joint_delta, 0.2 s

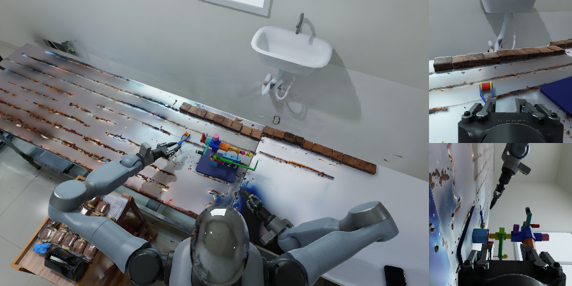R joints -135 -30 40 127 -13 -24 65, 381 -96 110, 71 70 2, -1 -2 100, 45. L joints 135 28 -73 -87 -91 -11 18, 641 242 58, 68 -59 -43, -66 -75 -1, 33. Camera -125 12 1229, 56 2 -83, 7 -100 2

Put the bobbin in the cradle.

R519521463512476501504502 L510490500480486493441499
